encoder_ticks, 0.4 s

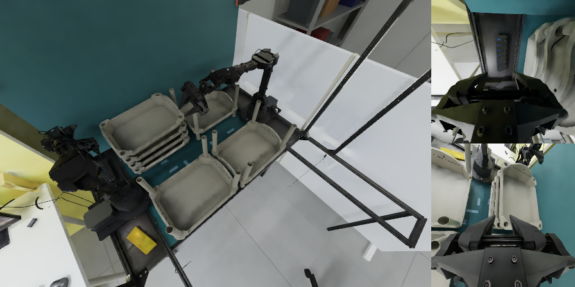R joints -1 2 -6 -20 50 -10, 61 46 334, 28 71 -64, 88 7 46, 36. L joints 101 -19 35 0 75 10, 238 512 159, -1 -1 -100, 1 -100 1, 73. Camera -451 275 867, 43 -36 -83, -63 -77 0
2035,2069,1977,1820,2616,1933,36,3197,1828,2450,2044,2898,2161,73

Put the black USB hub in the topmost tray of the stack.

2017,2001,2037,1826,2641,1927,36,3191,1893,2540,2050,2734,2162,73
